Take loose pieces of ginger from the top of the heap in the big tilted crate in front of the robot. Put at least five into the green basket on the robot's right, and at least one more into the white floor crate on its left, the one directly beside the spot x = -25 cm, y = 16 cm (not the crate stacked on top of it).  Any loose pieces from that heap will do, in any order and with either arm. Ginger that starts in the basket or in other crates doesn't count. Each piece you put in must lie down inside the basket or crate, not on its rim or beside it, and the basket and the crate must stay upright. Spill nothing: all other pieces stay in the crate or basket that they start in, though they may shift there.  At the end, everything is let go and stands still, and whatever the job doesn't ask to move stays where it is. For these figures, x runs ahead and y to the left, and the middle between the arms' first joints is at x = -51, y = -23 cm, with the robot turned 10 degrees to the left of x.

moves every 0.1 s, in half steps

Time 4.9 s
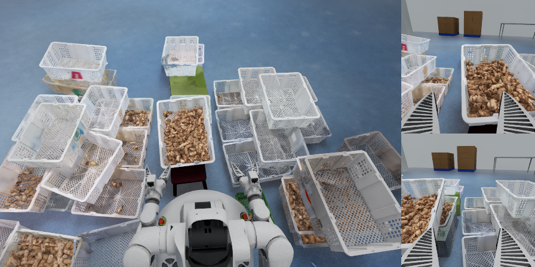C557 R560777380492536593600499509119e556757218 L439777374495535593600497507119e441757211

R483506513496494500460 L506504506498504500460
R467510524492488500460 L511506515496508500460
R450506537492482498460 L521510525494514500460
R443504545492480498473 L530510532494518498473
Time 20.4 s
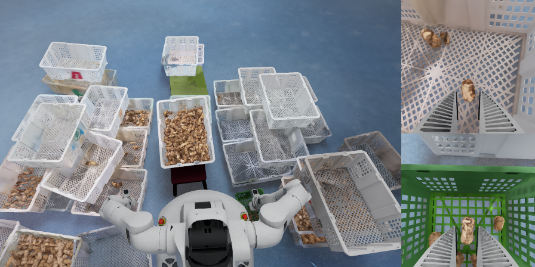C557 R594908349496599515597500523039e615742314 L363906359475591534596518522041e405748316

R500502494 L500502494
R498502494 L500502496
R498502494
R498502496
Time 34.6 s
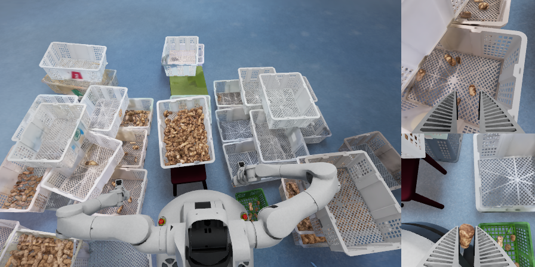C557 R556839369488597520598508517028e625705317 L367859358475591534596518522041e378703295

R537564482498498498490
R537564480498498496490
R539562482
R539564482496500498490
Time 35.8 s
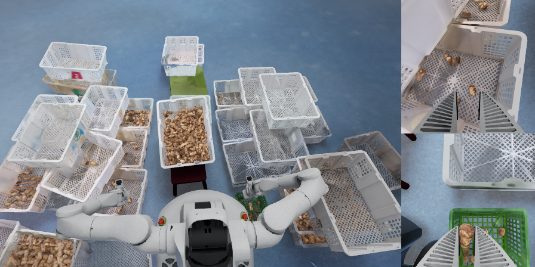C557 R578876359495599515598502521028e622720318 L367859358475591534596518522041e378703295

R527570486496498496490
R521572489
R515572491e482554499
R511574491e480558495
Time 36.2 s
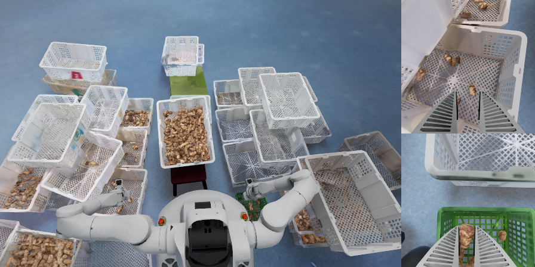C557 R582889359496599515598501522028e618729320 L367859358475591534596518522041e378703295

R513576481
R505550486
R498542494
R498540500
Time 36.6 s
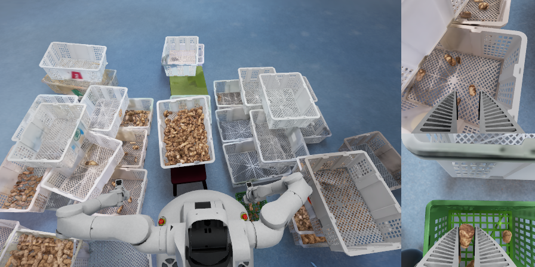C557 R583899357496599514597500523028e615737320 L367859357475591534596518522041e378703295

R498540500
R498532500
R498526500
R498522500
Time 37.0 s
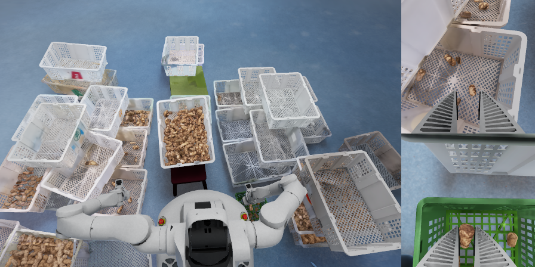C557 R583905356496599514597500523028e611741320 L367859357475591534596518522041e378703295

R498518502
R498514504
R498512504
R496512504
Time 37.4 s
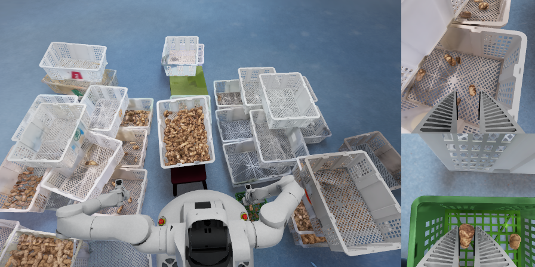C557 R583908356496599514597500523028e610744320 L367859357475591534596518522041e378703295

R496512504e497514490
R498510504e497514490
R506508494500500500517
R504504496500500500517
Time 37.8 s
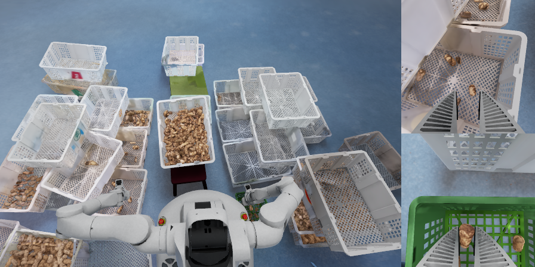C557 R583909356496599514597501522034e609746319 L367859357475591534596518522041e378703295

R502500502500500500516
R502500504
R500500506
R500500504
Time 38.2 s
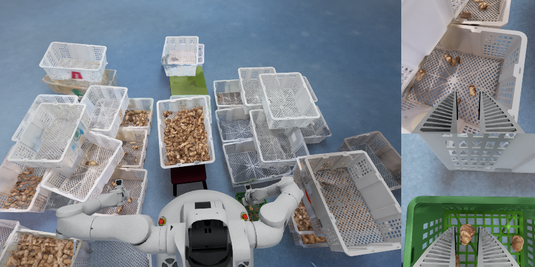C557 R583910357496599514597500522043e610745319 L367859357475591534596518522041e378703295

hold
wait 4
R500476502
R500454500
R504420506
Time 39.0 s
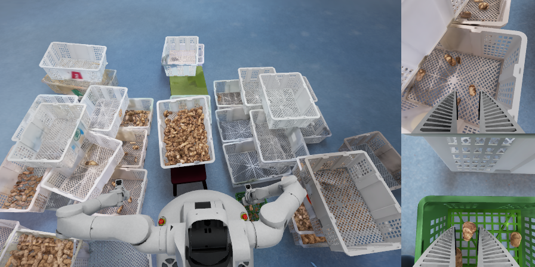C557 R582904355496599513597501522043e613741318 L367859357475591534596518522041e378703295

R502398508
R493384520502498500500e554428475
R485380525504494500500e548434469
R477384525502484498500
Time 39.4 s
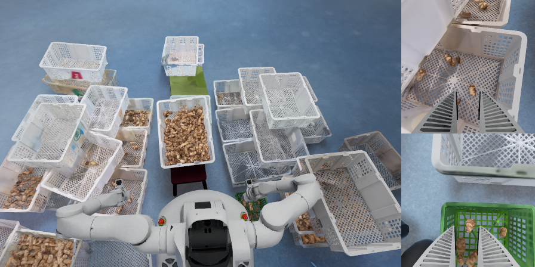C557 R580883357495599513597501526043e621728316 L367859357475591534596518522041e378703295

R464386532502472496500
R453390543502466496500
R449394543502466496500
R447394543502466494500e499468518
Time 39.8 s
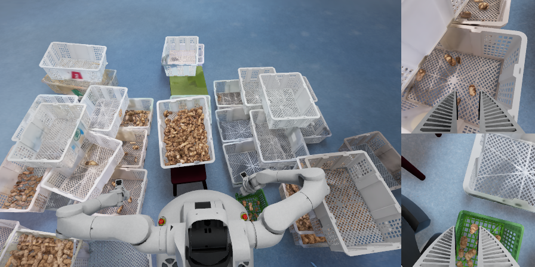C557 R570862363495599512588499547043e623718318 L367859357475591534596518522041e378703295

R445394543504466494500e495472522
R452402529502468494500
R448398535502466496500
R444394541502466496500
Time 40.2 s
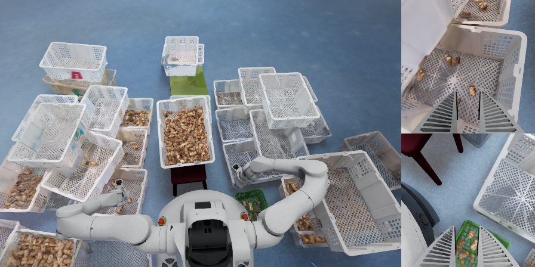C557 R560842369496599512575496566043e620711325 L367859357475591534596518522041e378703295

R444394537500466496500
R444396537500466496500e469462544
R446396535502466496500e467462544
R450406525500466494500
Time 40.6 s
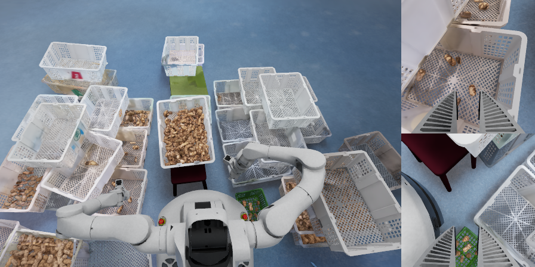C557 R549822376495599511558494581043e614703334 L367859357475591534596518522041e378703295

R444402531500466494500
R444414539502468494500
R448428541502470494500
R448446537502472496500
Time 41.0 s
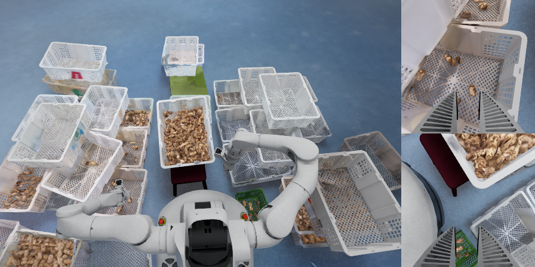C557 R537806382496599509539493592043e603694343 L367859357475591534596518522041e378703295

R448458537502474496500
R446470535502476496500e438452530
R442476537502478496500e434450528
R433478546504476498500
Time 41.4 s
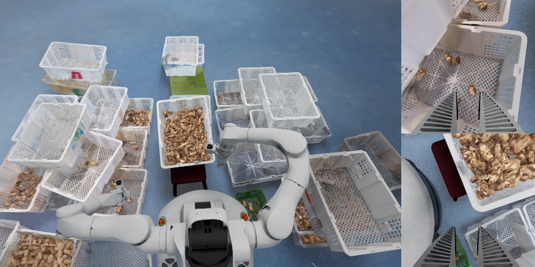C557 R527801389496600509523492597043e592687349 L367859357475591534596518522041e378703295

R435488542502478498500
R436496536500480496500
R434500536500478496500
R434506534500478498500
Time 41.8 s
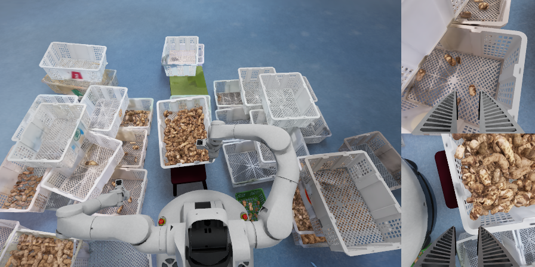C557 R514800397497600509508491599043e578685353 L367859357475591534596518522041e378703295

R436508534500478498500
R436506532500478498500
R434506532500480498500
R436506534500482498500
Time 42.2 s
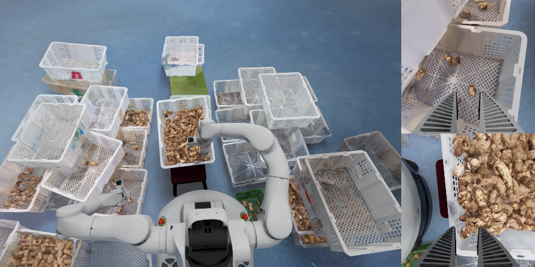C557 R502800404497600508494492599043e566686355 L367859357475591534596518522041e378703295

R440508531500484498500
R461508520502490498500
R469510514502490498500
R471510516500488498500
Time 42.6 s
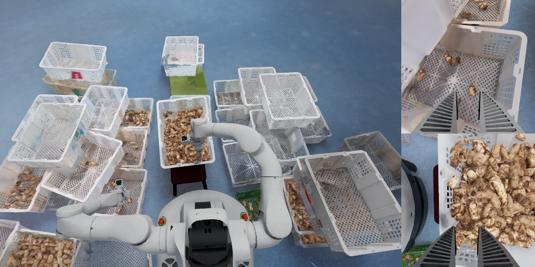C557 R493801408498600509486491599043e557689355 L367859357475591534596518522041e378703295

R469510516500488498500
R475510513500490500500
R484508507500494500500
R490510507500494498500
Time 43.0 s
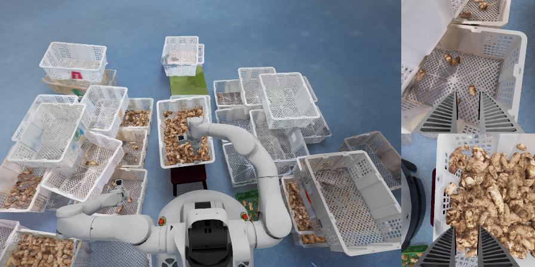C557 R489802411498600508481491598043e552691355 L367859357475591534596518522041e378703295

R494514506500492498500
R494514504500492498500
R496514504500492498500
R496514504500492500500
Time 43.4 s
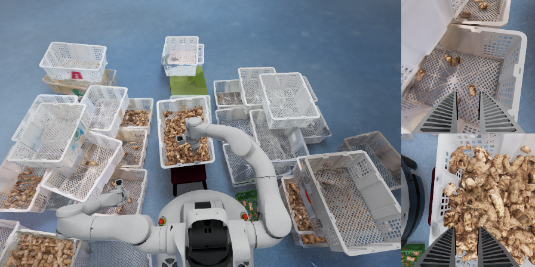C557 R488804412498600508476492597043e550693355 L367859357475591534596518522041e378703295

R496514504500492500500
R498510504500494498500
R500506502
hold
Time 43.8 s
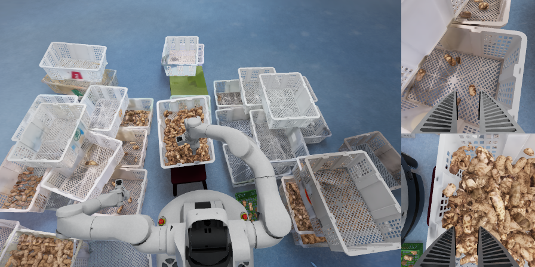C557 R487805412498600508473492596043e549694355 L367859357475591534596518522041e378703295

R502504502
hold
hold
hold
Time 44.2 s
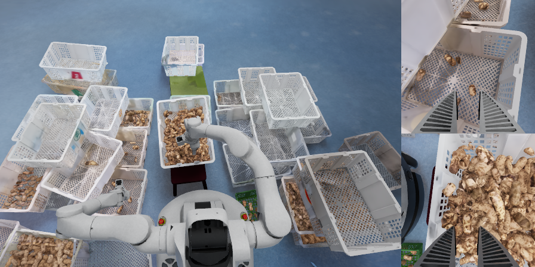C557 R487806412499600508473492596043e549695355 L367859357475591534596518522041e378703295

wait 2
R500516502
R502534506
R500544506
R498544508
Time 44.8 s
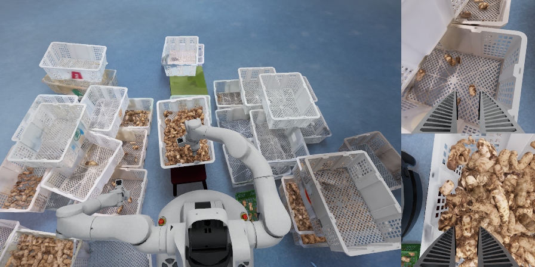C557 R487812413499600508473492596043e548699355 L367859357475591534596518522041e378703295

R498536506
R498528504
R498520502
R498518502
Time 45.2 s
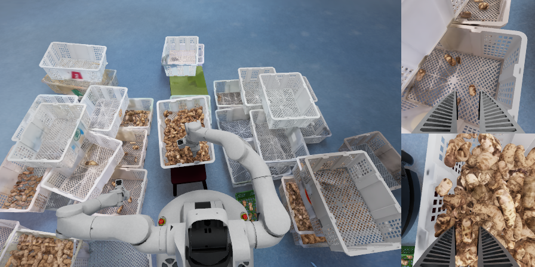C557 R487817414499600508473492596043e547703354 L367859357475591534596518522041e378703295

R498514504
R498514504
R500508500500498500460e504516500
R500504498500498500460e506510500
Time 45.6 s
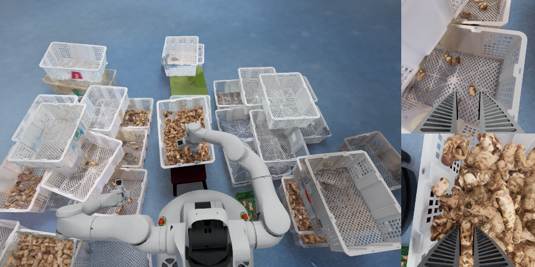C557 R487819415499600509472491596023e546706354 L367859357475591534596518522041e378703295

R502504496498502502475
R502502496498502500480
R500502496500502500480
R498502496500500500480
